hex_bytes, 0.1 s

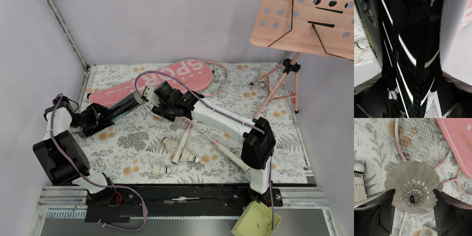R -50 778 503, -37 76 53, 41 -38 83, 48. L -325 819 490, 48 77 41, -34 -27 90, 66. Camera 955, -2 86 51, 100 3 0

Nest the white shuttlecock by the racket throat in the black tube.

82B80D7E87C18438C8AD4800800800800800800B64
